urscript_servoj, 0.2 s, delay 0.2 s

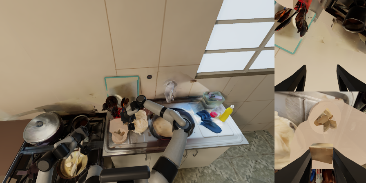R joints -86 34 -70 -90 -15 -54 -60, 402 14 370, 0 25 -97, -21 95 25, 30. L joints 40 66 120 -142 27 -41 -89, 284 262 508, 78 -2 -63, -31 86 -41, 47. Camera -129 -46 1221, 70 -4 -71, -8 -100 -2
servoj([-1.5019, 0.6009, -1.2261, -1.5752, -0.2532, -0.9473, -1.0510]) # right
rq_move(170) # right
servoj([0.7028, 1.1574, 2.0904, -2.4818, 0.4642, -0.7205, -1.5486]) # left
rq_move(122) # left

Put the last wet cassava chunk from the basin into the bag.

servoj([-1.4086, 0.5217, -1.2527, -1.5804, -0.3757, -0.8515, -1.0033]) # right
rq_move(255) # right
rq_move(118) # left
